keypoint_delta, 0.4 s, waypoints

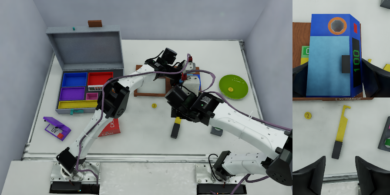R 153 781 377, 6 78 62, 100 -1 -8, 54. L 199 912 591, 85 52 -4, -3 -3 -100, 76. Camera 976, 0 87 49, 100 0 0

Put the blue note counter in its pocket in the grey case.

R500500500496500501505500500 L498482502504495511506492485
